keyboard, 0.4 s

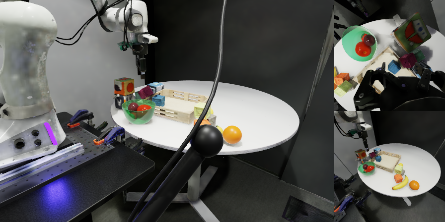R -129 267 1072, 1 100 0, -28 0 96, 84. Camera 437, 0 39 92, 100 0 0

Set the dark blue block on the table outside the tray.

> d34 f16 w3 e15 x1
